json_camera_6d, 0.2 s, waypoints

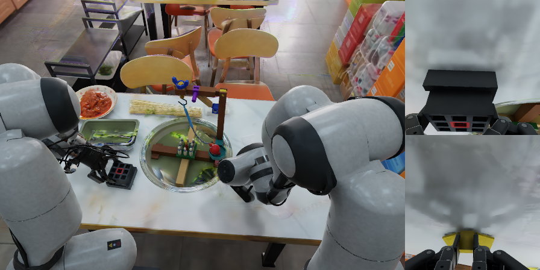R 264 159 1070, 55 15 82, -61 -60 52, 21. L -336 150 1053, 62 56 54, 16 -77 61, 79. Camera 952, 0 -63 -78
{"right": {"position": [0.264, 0.159, 1.070], "rotation": [-0.565, 0.790, 0.239, -0.611, -0.595, 0.522], "gripper": 0.021}, "left": {"position": [-0.336, 0.150, 1.053], "rotation": [-0.765, 0.293, 0.574, 0.164, -0.773, 0.613], "gripper": 0.079}}

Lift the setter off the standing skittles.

{"right": {"position": [0.263, 0.160, 1.075], "rotation": [-0.565, 0.784, 0.255, -0.614, -0.607, 0.504], "gripper": 0.000}, "left": {"position": [-0.335, 0.153, 1.053], "rotation": [-0.767, 0.290, 0.572, 0.164, -0.773, 0.612], "gripper": 0.039}}
